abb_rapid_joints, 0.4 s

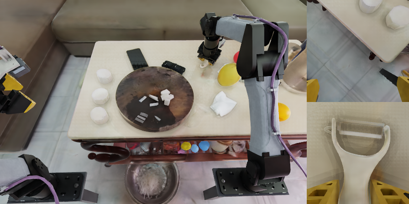R joints 6 143 121 -52 15 44, 549 -297 18, 30 -22 -93, -64 -76 -3, 29. L joints 34 74 65 -75 28 78, 225 370 173, 34 -34 -88, -71 -70 0, 85. Camera -77 -4 549, 58 -2 -82, -3 -100 1
T_ROB_R: MoveAbsJ [5.9,142.8,121.3,-51.7,14.7,43.9], vmax, fine, tool0;
T_ROB_R: g_MoveTo 29.2;
T_ROB_L: MoveAbsJ [34.3,74.0,64.8,-75.2,27.9,78.1], vmax, fine, tool0;
T_ROB_L: g_MoveTo 85.1;

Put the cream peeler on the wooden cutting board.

T_ROB_R: MoveAbsJ [9.0,136.5,122.6,-62.4,16.2,47.9], vmax, fine, tool0;
T_ROB_R: g_MoveTo 0.0;
T_ROB_L: g_MoveTo 85.5;
